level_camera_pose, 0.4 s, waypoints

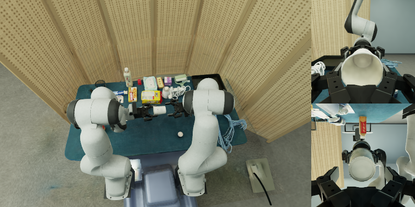R 78 1019 574, -99 1 -15, 15 0 -99, 85. L -5 1018 563, 99 0 14, 14 0 -99, 64. Camera 1228, 0 85 52, 100 0 0
R520755394401501485515500401085 L499755391599500514514500401064

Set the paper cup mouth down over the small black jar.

R513755393401501485515500401085
